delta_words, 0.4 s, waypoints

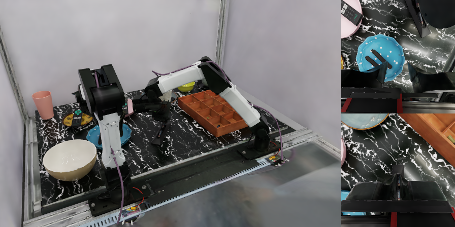R -30 653 1051, 20 64 74, 96 0 -26, 9. L -230 623 923, 49 70 52, 74 -2 -68, 62. Camera 705, 0 51 86, 100 0 0

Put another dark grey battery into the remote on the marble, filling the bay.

R left 1 down 3 near 1 tipaway 0 close 9 L right 1 tipaway 0 open 1
